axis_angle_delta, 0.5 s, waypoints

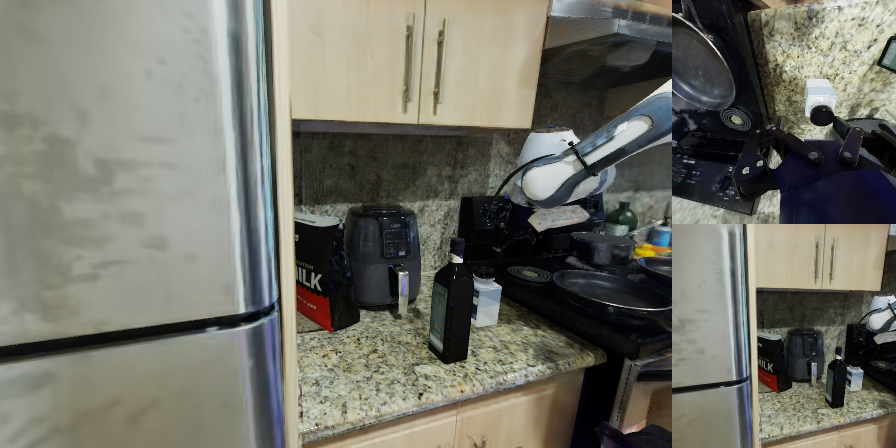R 476 -135 178, 26 -17 -95, 15 98 -13, 88. Camera -61 614 439, 91 -36 -22, -37 -93 0

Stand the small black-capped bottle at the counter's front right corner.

position: 2.2 3.7 2.5; rotation: 0.94 -0.32 -0.08 7.9
